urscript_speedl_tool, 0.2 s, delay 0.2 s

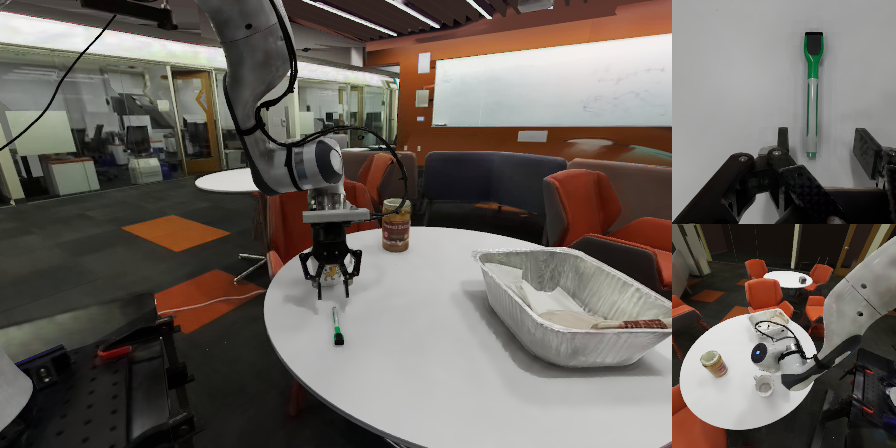R -16 374 626, 5 89 -46, -99 -1 -12, 55. Camera 422, -1 32 95, 100 3 0

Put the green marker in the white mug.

speedl(in_tool([-0.006, -0.002, 0.038, -0.01, 0.03, 0.02]), a=5)
rq_move(98)
